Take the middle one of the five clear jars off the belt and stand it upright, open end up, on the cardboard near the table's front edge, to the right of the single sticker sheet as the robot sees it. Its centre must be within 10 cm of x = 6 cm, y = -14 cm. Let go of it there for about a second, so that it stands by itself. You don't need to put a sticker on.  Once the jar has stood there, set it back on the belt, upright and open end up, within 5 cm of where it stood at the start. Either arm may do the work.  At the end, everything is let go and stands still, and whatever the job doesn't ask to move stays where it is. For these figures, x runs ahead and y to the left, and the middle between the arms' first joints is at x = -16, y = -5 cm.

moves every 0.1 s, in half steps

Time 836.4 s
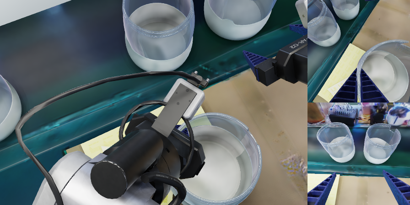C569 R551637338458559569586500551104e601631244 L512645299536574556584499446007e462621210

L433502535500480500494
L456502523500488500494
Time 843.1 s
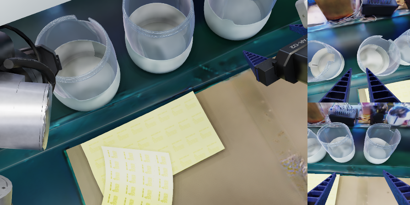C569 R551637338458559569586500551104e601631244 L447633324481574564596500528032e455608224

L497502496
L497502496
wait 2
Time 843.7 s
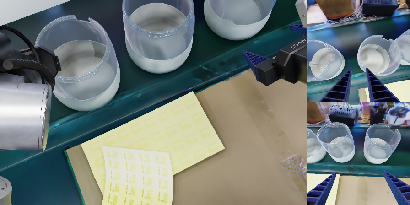C569 R551637338458559569586500551104e601631244 L446633324481574564596500528032e455608224

hold
hold
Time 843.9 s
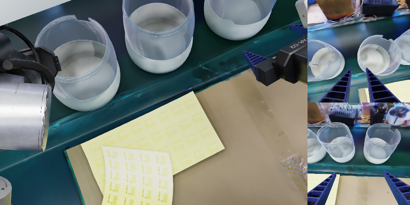C569 R551637338458559569586500551104e601631244 L446633324481574564596500528032e455608224

hold
hold
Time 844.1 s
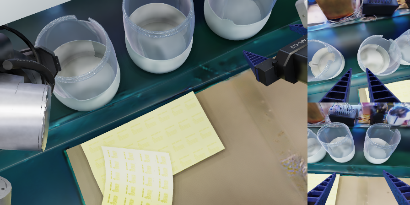C569 R551637338458559569586500551104e601631244 L446633324481574564596500528032e455608224

hold
hold
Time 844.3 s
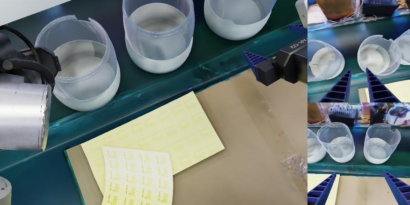C569 R551637338458559569586500551104e601631244 L446633324481574564596500528032e455608224

hold
hold
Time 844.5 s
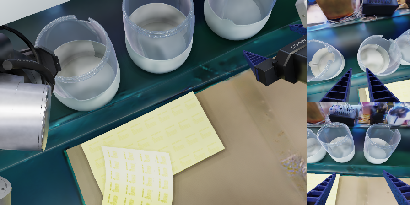C569 R551637338458559569586500551104e601631244 L446633324481574564596500528032e455608224

done
